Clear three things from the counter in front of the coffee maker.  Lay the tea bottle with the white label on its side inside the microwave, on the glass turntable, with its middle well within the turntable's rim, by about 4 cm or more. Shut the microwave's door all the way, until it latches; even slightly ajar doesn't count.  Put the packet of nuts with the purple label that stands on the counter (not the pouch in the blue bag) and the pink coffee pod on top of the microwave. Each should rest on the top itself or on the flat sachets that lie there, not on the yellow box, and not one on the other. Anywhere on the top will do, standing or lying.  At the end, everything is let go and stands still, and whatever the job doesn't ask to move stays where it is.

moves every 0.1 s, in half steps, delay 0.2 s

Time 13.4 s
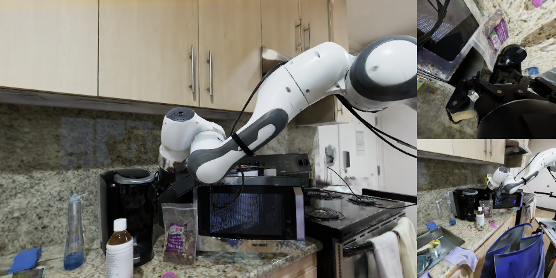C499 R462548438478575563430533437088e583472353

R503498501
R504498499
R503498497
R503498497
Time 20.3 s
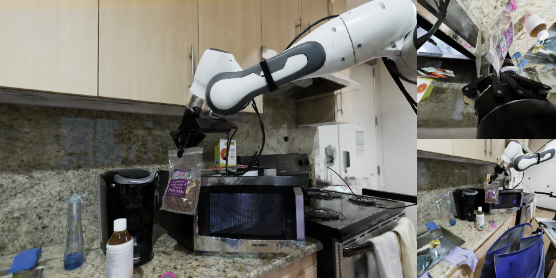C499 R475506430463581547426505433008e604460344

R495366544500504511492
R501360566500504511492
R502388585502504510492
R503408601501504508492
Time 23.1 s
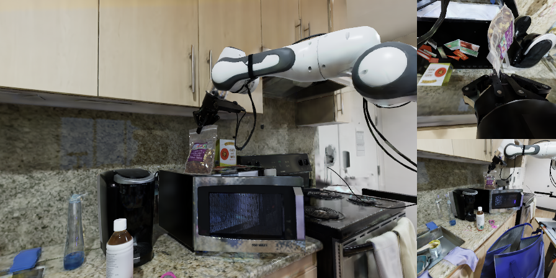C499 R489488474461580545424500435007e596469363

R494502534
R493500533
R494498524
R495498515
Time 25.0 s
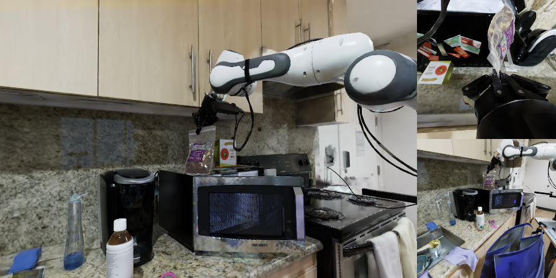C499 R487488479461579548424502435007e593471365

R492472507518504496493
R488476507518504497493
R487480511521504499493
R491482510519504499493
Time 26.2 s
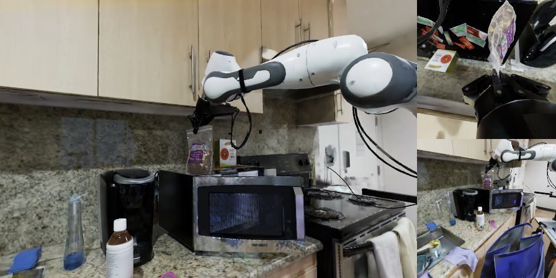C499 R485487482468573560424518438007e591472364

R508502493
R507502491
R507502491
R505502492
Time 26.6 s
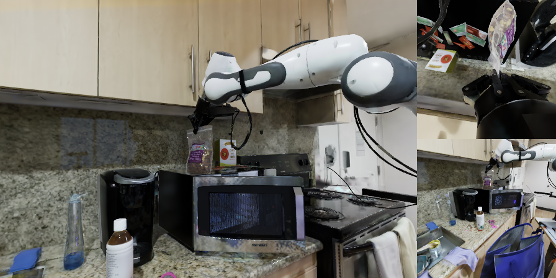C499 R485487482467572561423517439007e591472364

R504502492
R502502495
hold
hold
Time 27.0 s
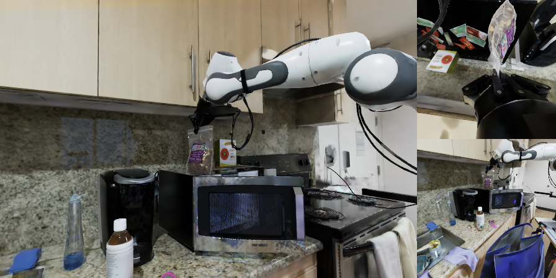C499 R485487482467572561423517439007e592471363

hold
hold
R499502498499500498540
R499502498499500498540
R499500498499500498540
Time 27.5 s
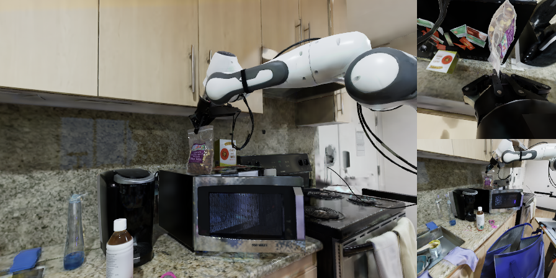C499 R486487482467572561423517439009e592471363

R497490499500500500540
R496486501503500501539
R500484504503500501530
R500484504503500501521
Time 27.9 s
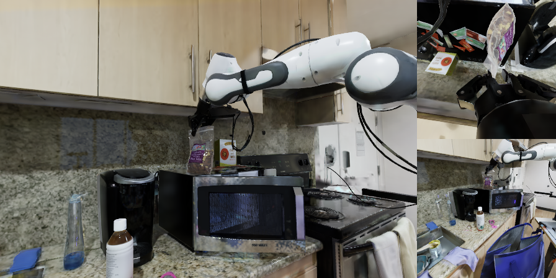C499 R485489481468573560423517438044e592471363

R500486506503500501512
R500492506
R500496506
R500500504
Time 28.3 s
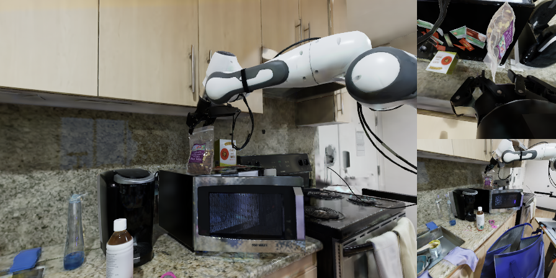C499 R485487481467572561423517439066e592471363

R500502504
R500502504
R500502504
R499502503
R497502503
R514468474
R529434445
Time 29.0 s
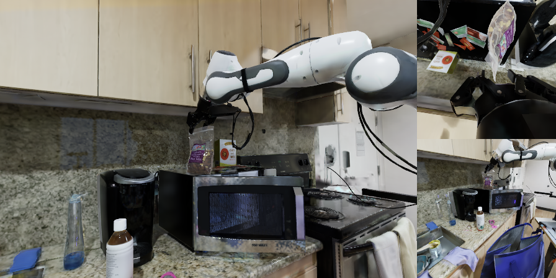C499 R486487481468572561423517439066e593470362

R548432422
R563442406
R576466399
R564494419
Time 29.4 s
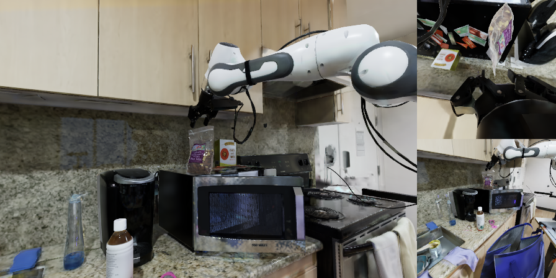C499 R489477476467571562423517439066e596467359

R569522421494498496500
R573540422492494496500
R578550418492492495500
R566540431493492498500
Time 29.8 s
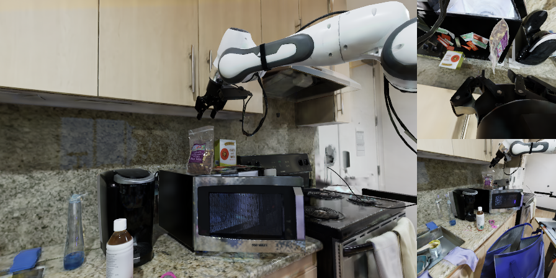C499 R497475467468573561423518438066e604462351

R564550436489484498506
R562566443485478495506
R563578451482474492506
R564588455479470491506
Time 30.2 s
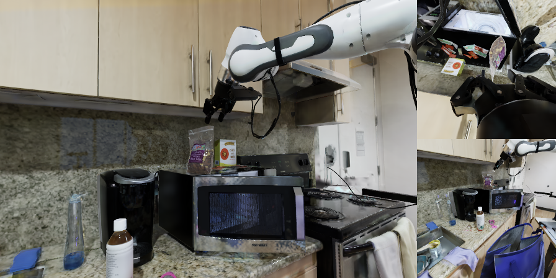C499 R505481459468577555427517434070e611458344

R562590456477468489500
R556584456479470489500
R555582454479470489500
R553584453477468489500
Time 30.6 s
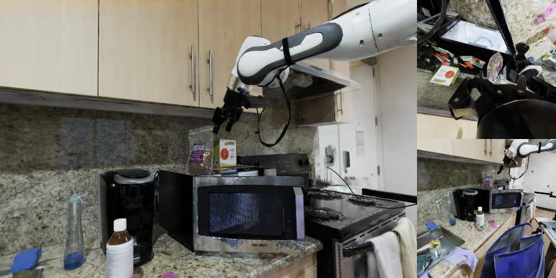C499 R512494456468584543437515424076e615457342

R549578454478470491500
R550578456478470491509
R551580453477470489509
R547576455478470491507
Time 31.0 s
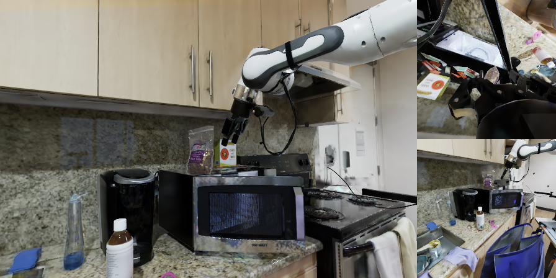C499 R518504452469590531448511416077e617457341

R545578455480474492500
R543582456483476494500
R543586454483478494500
R532568460488482496500
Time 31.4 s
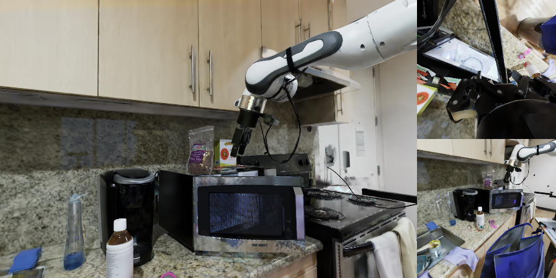C499 R525517447474595516461505408085e617457342

R532568458491486499500
R533570456494488500500
R535580451494490500500
R530562459497492503500
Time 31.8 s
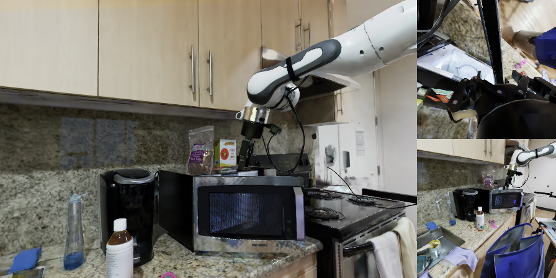C499 R530528444478597509468502405085e618457342

R513546442498492501500
R497530422499490496500
R490518416498488494500
R482510404498486490500
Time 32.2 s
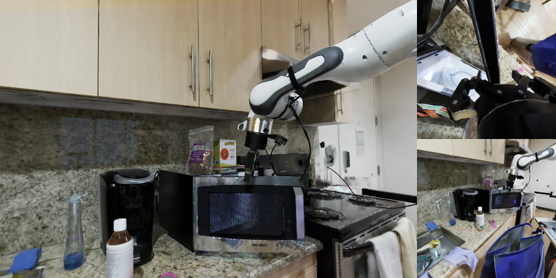C499 R533537438481598505471499404085e619457341

R480504399497486486500
R478502401496490484500
R467498399495488481500
R458494403495484476500
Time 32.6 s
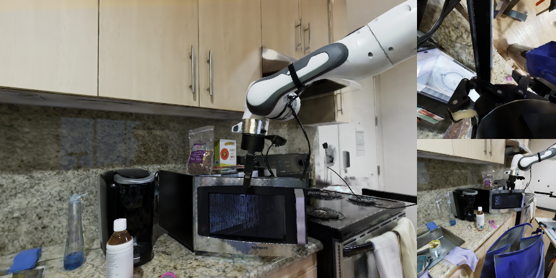C499 R529538427488599503480500402085e619457338

R465492430496488482500
R465472447496490484500
R467454463499492485500
R462434473501484480500
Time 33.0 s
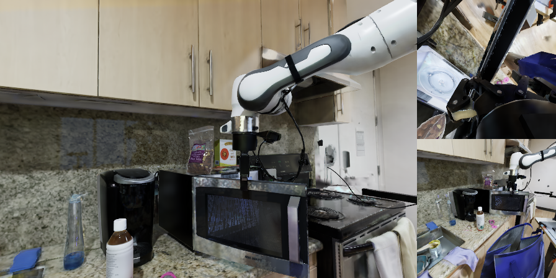C499 R524537414498600500489500401085e617457338

R452422475503476480500
R431446470506466481500
R415474467508456482500
R406500466509450484500
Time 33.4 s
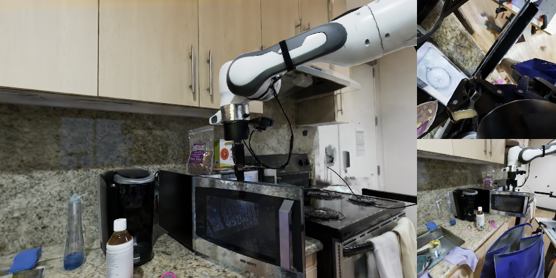C499 R521528410507600501497502400085e614457339

R404512465509448484500
R404512465509446484500
R406510465509446484500
R405506463509446484500
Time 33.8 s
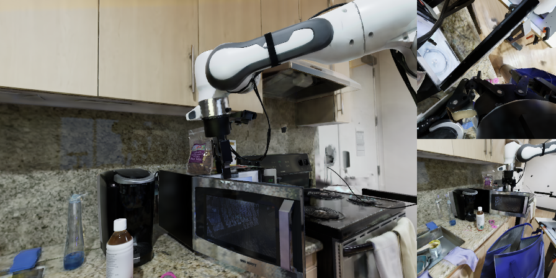C499 R507527403514598511524507403085e604460342

R404504461509446484500
R404504461507446485500
R404506461507446485500
R403506462508446486500
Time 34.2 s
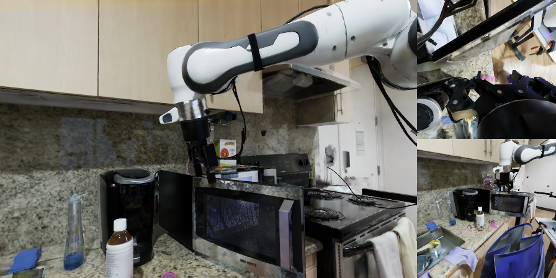C499 R494528397518596520549509413085e595463343

R403508462510444486500
R402508460509444484500
R401506458509446484500
R401506458509446484500
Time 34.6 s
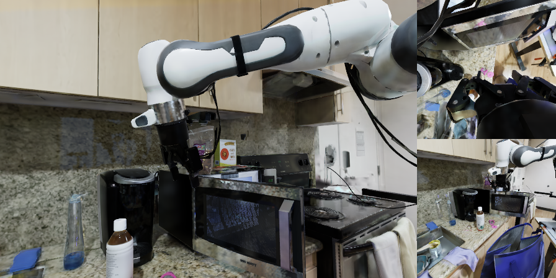C499 R481530391518593531571509430085e585468343

R399508457507446485500
R399508457507446485500
R399510457507446485500
R399516458510446486500
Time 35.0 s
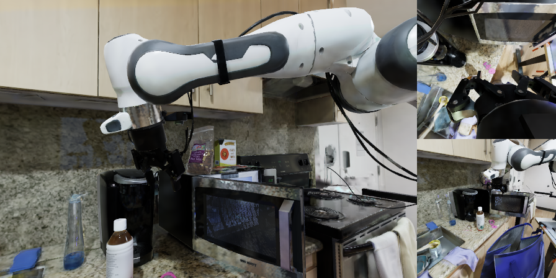C499 R468531385516590540587506452085e576475342

R400524460510444488500
R406540466513446489500
R414548474512450491500
R425546483509458495500
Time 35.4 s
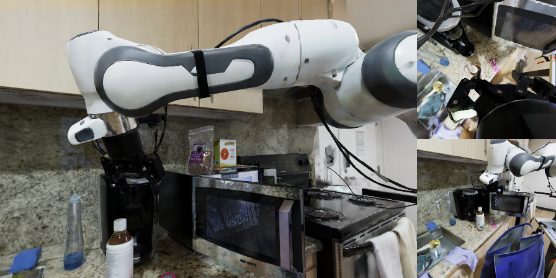C499 R456534380511586549597501476085e568481340

R438544489508466497500
R450538493506472500500
R459532492505474502500
R466530489505478502500
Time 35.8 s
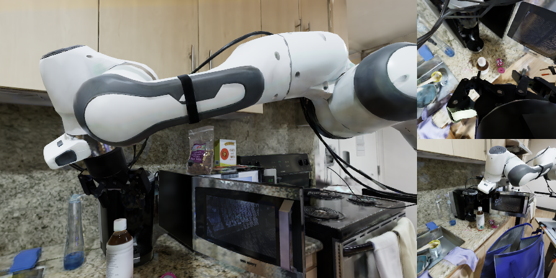C499 R448541379506583555600499492085e564485339

R474526488504480500500
R479524489503482501500
R481524488503484501500
R482524487503484501500
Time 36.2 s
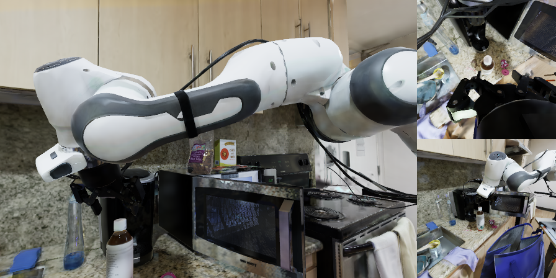C499 R444544379502582557600499498085e563487339

R482524487503484501500
R485522488503486501500
R489516487501488502500
R491510488501490502500
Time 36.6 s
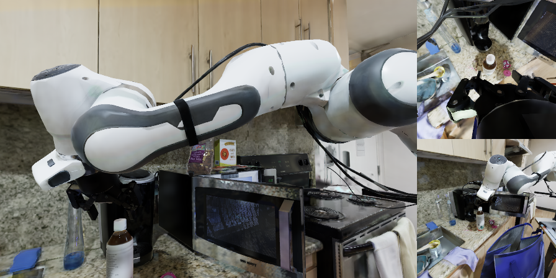C499 R442547379499581559600499502085e563487339

R493508488501490502500
R494506489500492500500
R496506489500492500500
R498504490500494500500
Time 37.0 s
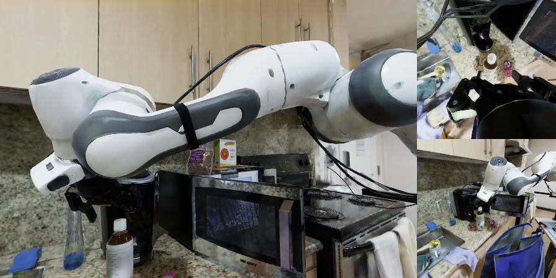C499 R442548379499581559600499503085e563487340

R499502492
R502498495
R506494498
R504492500
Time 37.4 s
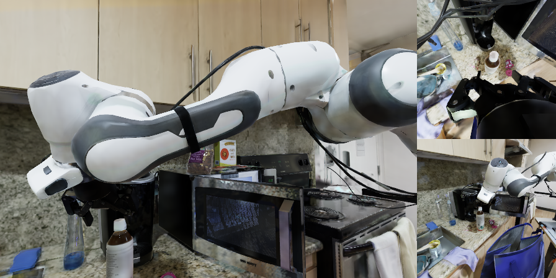C499 R441549378497581559600499506085e563487339

R505494502
R503496503
hold
hold
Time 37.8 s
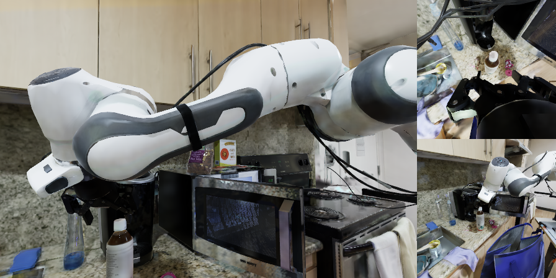C499 R441548377497581559600499507085e564486339

hold
hold
hold
R497502497
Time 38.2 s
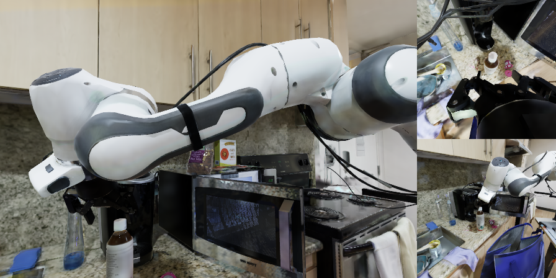C499 R442548378497581559600499507085e564486339

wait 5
R495526517
R492550535
R491562544
R490578555
R492580554
R494574551
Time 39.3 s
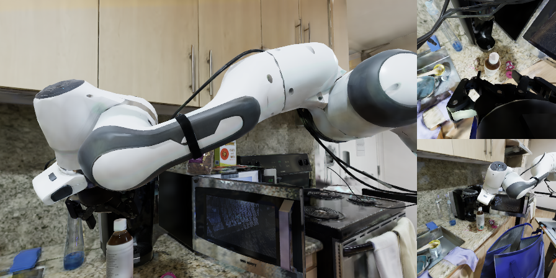C499 R441554382497580559600499507085e563488341

R494552536
R494540530
R495532525
R494532524
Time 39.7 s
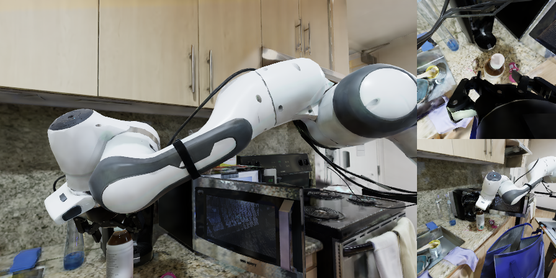C499 R440564389497581558600498507085e561491344

R495530525
R496530523
R495526521
R496524518
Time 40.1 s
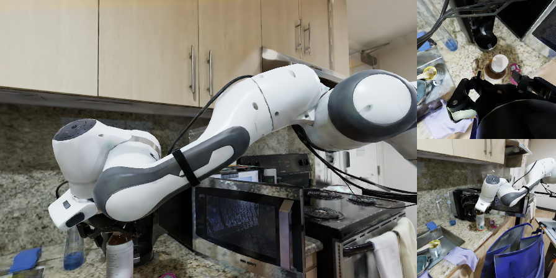C499 R440567392497581558600498507085e560492345

R495522517
R495522517
R497518514
R496514512
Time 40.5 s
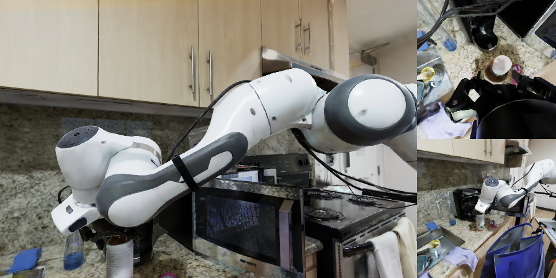C499 R440570393497581558600498507085e560493345

R497510510
R496506508
R496506506
R496506506
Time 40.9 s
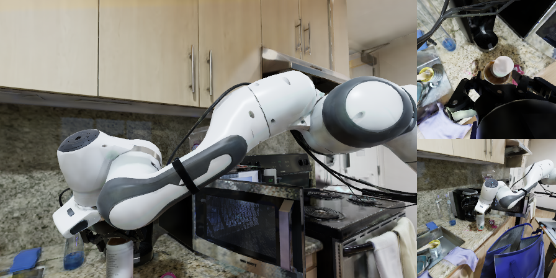C499 R440571394497581558600498507085e559493346

R498506505
R499506503
R497504499
R499502496
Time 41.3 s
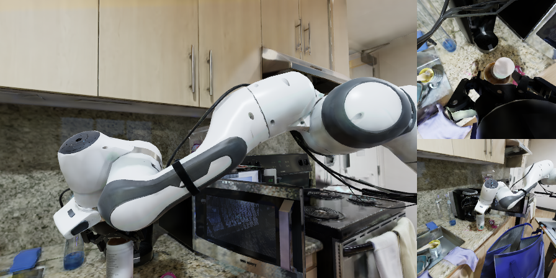C499 R440572395497580559600499507085e559494346

R499500496
hold
hold
hold
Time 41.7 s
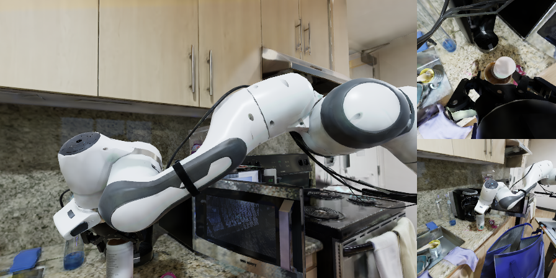C499 R440572395497581559600499507085e559494347

hold
R500498500500500500460
R500498500500500500460
R500498500500500500460
R500498500500500500460
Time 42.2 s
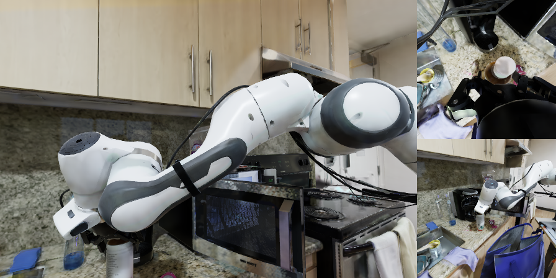C499 R440572395497581559600499506073e559494347

R500498500500500500460
R500498500500500500460
R500498500500500500460
hold
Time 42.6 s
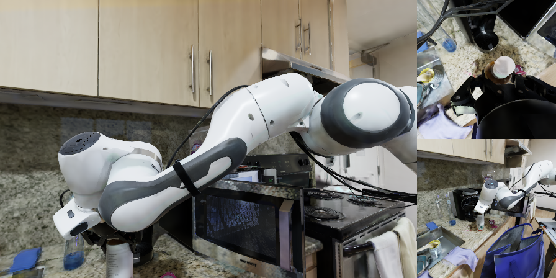C499 R440572395497581559600499506065e559494347

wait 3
R512454491494506500490
R523408483489510500490
R545368483478520504490
R562338488472528506490
R553366493479520506490
R561384503475522507490
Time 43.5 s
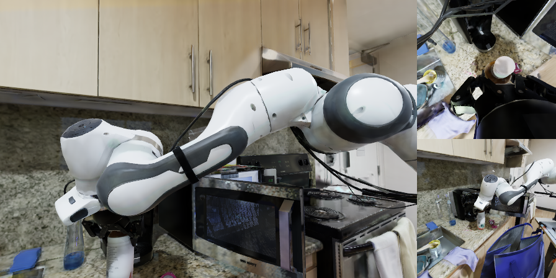C499 R442562393499585552600502498065e562490347

R569404507471524509490
R580412509466530511490
R588406512462532514490
R594400512463536516490
